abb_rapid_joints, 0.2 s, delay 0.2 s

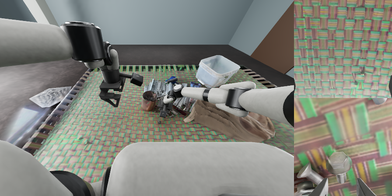R joints -49 21 -70 -65 -47 -29 -58, 497 -77 25, 0 -1 -100, 30 95 -1, 28. L joints -86 80 -74 -142 10 52 -76, 344 184 348, -2 1 -100, -100 0 2, 89. Torso joints 249. Base. Camera 63 62 633, 69 -1 -72, 0 -100 1
T_ROB_R: MoveAbsJ [-49.2,21.4,-69.8,-65.3,-47.5,-29.3,-57.7], vmax, fine, tool0;
T_ROB_R: g_MoveTo 27.7;
T_ROB_L: MoveAbsJ [-86.0,79.9,-73.8,-142.3,9.8,52.1,-76.1], vmax, fine, tool0;
T_ROB_L: g_MoveTo 89.1;
Set_torso [249.0];
Set_base [0.0,0.0,0.0];

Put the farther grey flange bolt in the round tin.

T_ROB_R: MoveAbsJ [-47.9,20.0,-69.3,-63.1,-49.2,-29.8,-56.7], vmax, fine, tool0;
T_ROB_R: g_MoveTo 28.2;
